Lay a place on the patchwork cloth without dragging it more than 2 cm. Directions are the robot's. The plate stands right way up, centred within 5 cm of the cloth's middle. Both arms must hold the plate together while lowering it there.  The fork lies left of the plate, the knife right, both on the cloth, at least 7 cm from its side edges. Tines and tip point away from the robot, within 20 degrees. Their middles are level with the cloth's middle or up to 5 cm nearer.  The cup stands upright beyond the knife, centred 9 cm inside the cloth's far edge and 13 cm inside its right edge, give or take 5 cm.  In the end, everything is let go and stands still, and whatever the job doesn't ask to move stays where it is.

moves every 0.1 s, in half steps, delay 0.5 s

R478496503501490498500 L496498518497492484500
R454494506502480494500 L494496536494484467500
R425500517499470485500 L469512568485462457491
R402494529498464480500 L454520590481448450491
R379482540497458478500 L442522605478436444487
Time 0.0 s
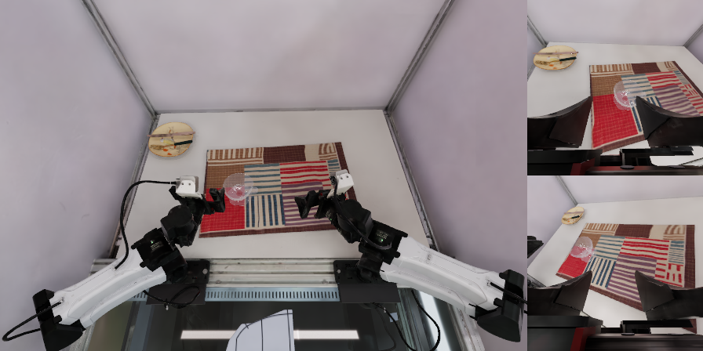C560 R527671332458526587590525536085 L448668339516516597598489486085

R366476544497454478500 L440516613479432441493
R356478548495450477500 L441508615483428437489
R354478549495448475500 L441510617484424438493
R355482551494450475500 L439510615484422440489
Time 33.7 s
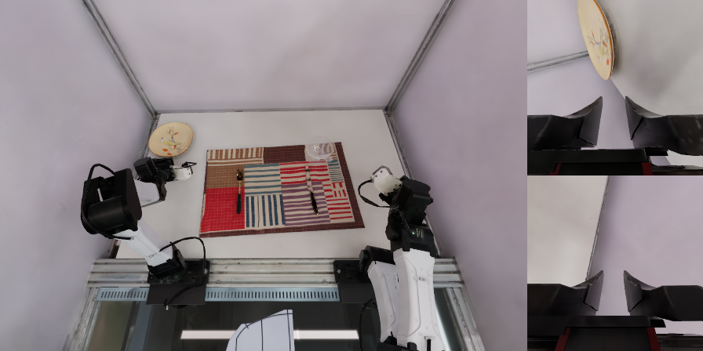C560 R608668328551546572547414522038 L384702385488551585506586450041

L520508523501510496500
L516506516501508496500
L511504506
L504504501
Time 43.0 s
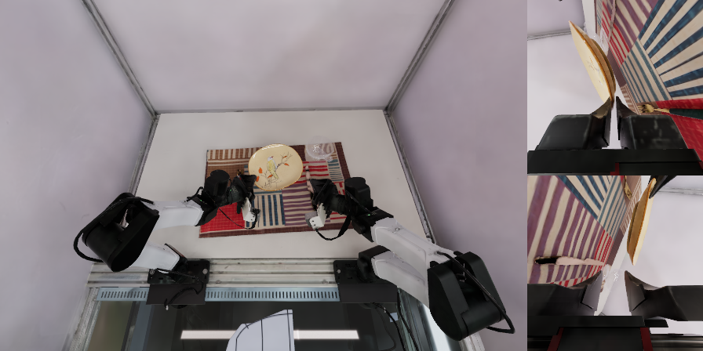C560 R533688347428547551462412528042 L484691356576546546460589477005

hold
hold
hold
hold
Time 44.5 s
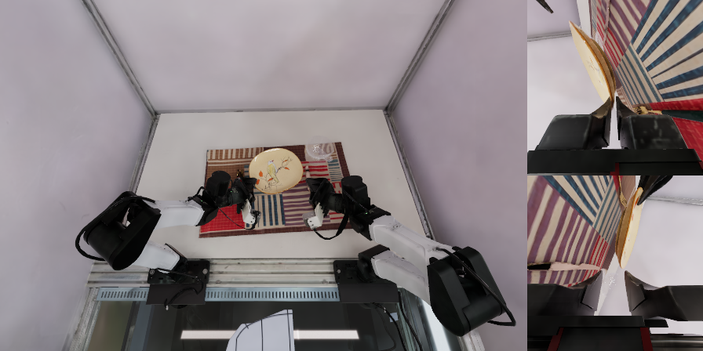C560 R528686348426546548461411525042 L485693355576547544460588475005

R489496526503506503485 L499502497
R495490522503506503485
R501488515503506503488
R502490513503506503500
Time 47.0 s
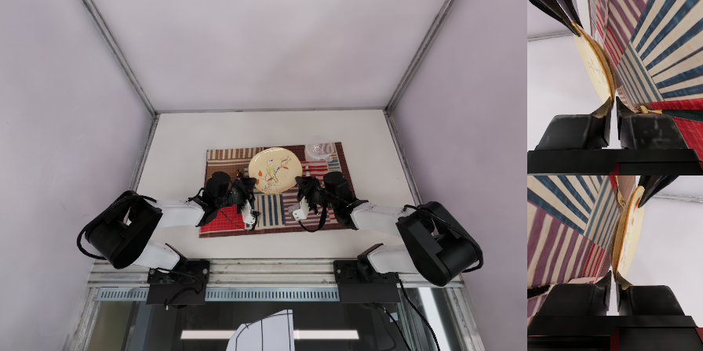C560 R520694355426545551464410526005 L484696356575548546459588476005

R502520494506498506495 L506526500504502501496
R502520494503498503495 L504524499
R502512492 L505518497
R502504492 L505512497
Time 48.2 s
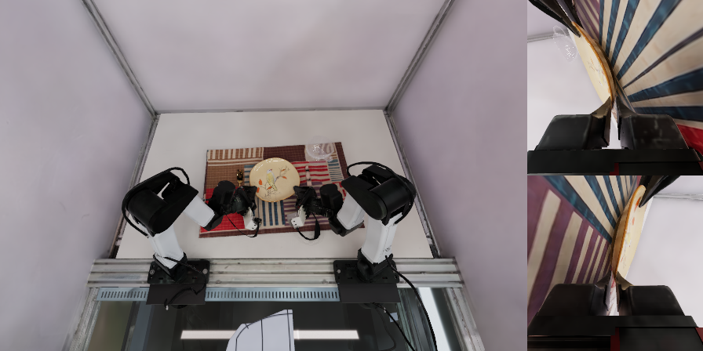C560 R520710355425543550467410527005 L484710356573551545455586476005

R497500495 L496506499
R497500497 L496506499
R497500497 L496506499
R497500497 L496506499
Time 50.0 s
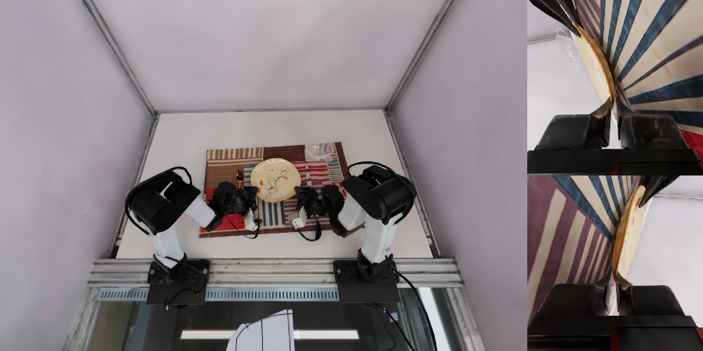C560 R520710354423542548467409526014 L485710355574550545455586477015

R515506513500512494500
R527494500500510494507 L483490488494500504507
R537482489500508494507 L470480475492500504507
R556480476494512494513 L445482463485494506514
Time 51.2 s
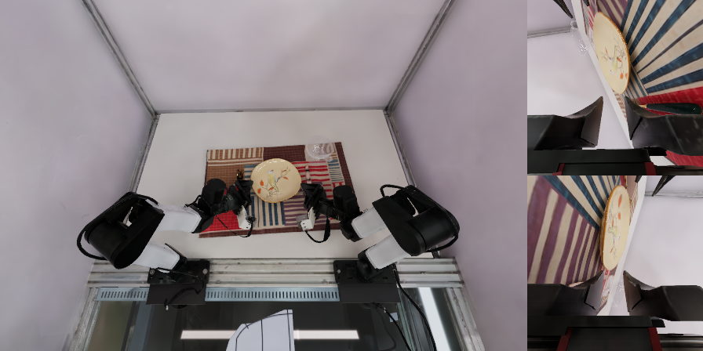C560 R527697350424538553472408525042 L478694352574547548461588474046

R517474506485520499500 L482522498487486508500
R515496505486516498500 L485526499489490509500
R515510507487514496500 L489520503491492508500
R512514508489512496500 L491516503494492506500
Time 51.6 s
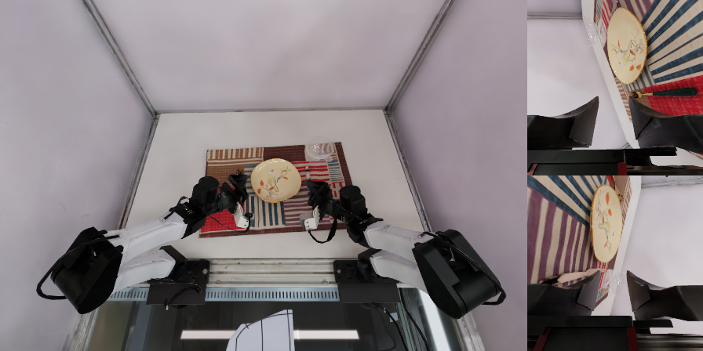C560 R531690346427538556478408533055 L476683349571546553468589466059

R510508509493510496500 L490514505496494505500
R507504511495508496500 L492512504496494505500
R507502511495508496500 L495510503
R505500510497506497500 L497508501
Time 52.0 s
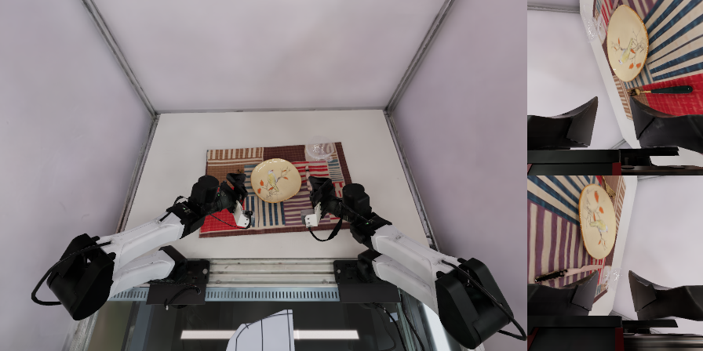C560 R531685346429538559481409536059 L474684348569549553468587462060

R504500508 L500504500
R501502503
hold
hold
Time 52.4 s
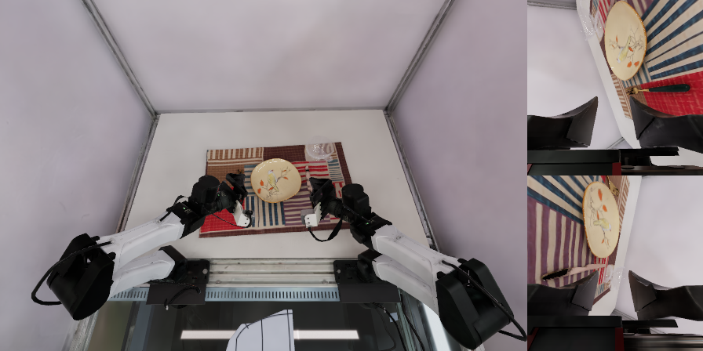C560 R532686346430540559481410539059 L473685349567551554468585459060

hold
hold
hold
hold
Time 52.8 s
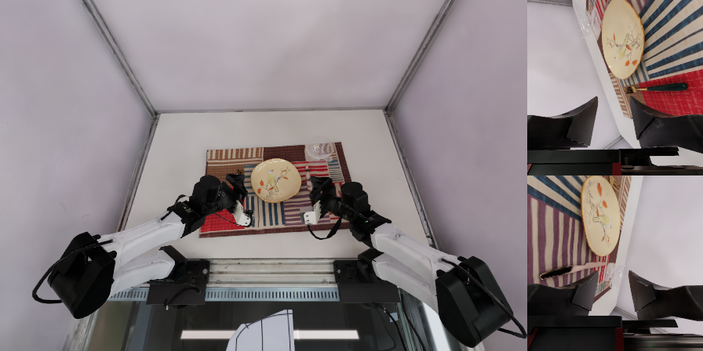C560 R533687347432542560481411540059 L473685349566552554467585458060

hold
hold
hold
hold
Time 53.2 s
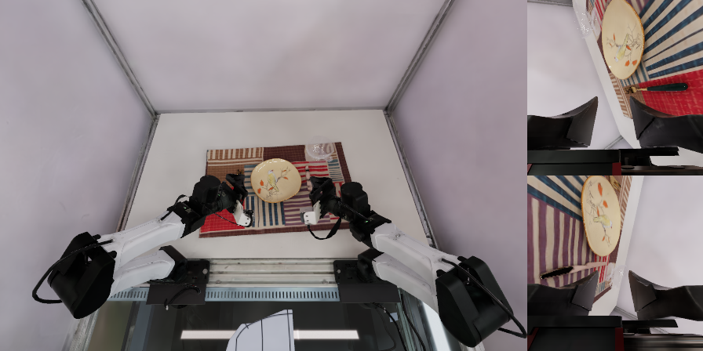C560 R533687347432542560481411540059 L473685349566552554467585459060

hold
hold
hold
hold
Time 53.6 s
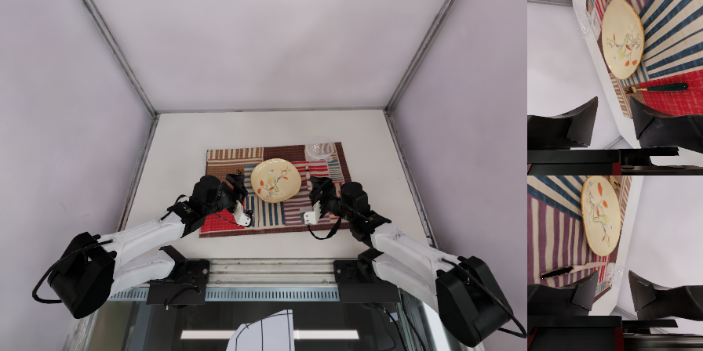C560 R533687347432542560481411540059 L473685349566552554467585459060

done
